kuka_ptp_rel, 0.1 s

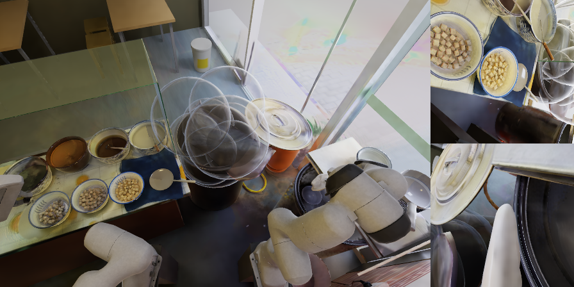R joints -83 13 24 -139 57 128 -12, 325 -638 151, 59 43 -68, -49 -48 -73, 12. L joints 156 85 -116 -122 28 76 25, 160 654 412, 33 -58 -74, 47 -58 67, 11. Camera -154 -25 1219, 56 -2 -83, -2 -100 1

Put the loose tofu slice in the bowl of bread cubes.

R: PTP_REL {A1 -0.04, A2 0.16, A3 0.01, A4 0.10, A5 0.09, A6 -0.01, A7 -0.03}
R: GRIP(12.8)
L: GRIP(13.3)
